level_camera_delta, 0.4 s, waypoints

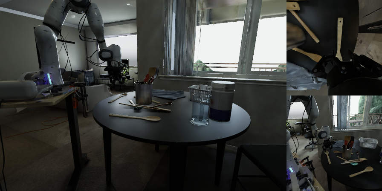R -221 223 1203, 0 100 0, -95 0 30, 57. Camera 325, 0 24 97, 100 0 0

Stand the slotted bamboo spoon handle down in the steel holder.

R506566529499502500485
